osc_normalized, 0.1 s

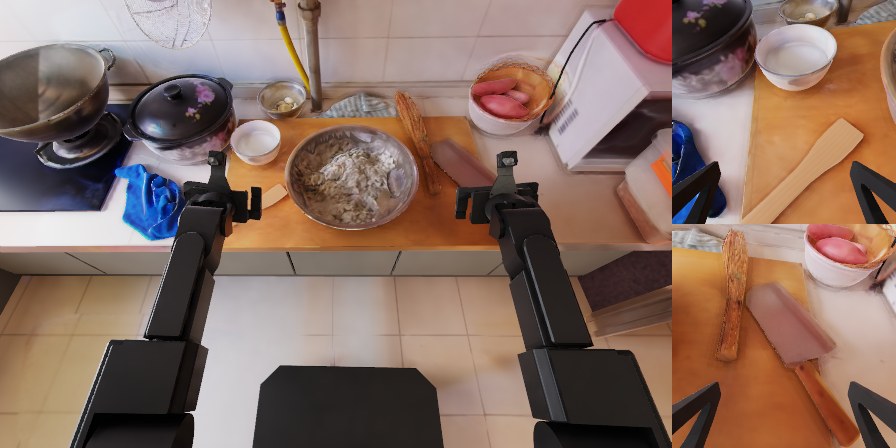R 599 -279 135, 82 -9 -56, -1 -99 15, 99. L 599 267 130, 82 8 -57, 0 -99 -13, 99. Base. Camera 216 25 658, 50 2 -87, 2 -100 -1

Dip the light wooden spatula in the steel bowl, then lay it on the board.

[0.000, 0.000, 0.000, 0.000, 0.000, 0.000, -0.98, 0.000, 0.000, 0.000, 0.000, 0.000, 0.000, -0.92, 0.000, 0.000, 0.000]
